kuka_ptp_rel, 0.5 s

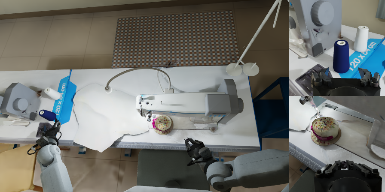R joints 9 38 -108 132 79 8 56, 294 -79 52, 54 34 -77, 53 -85 0, 18. L joints 83 -58 -67 -83 -38 24 -3, 371 738 70, 69 53 -50, 61 -79 1, 79. Camera 152 1 1074, 36 15 -92, 5 -99 -14

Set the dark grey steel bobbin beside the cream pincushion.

R: PTP_REL {A1 -4.20, A2 19.00, A3 9.95, A4 -8.41, A5 7.86, A6 -6.87, A7 2.15}
R: GRIP(3.8)
L: PTP_REL {A1 1.10, A2 1.25, A3 0.81, A4 0.01, A5 -2.03, A6 -0.75, A7 -1.02}
L: GRIP(80.5)
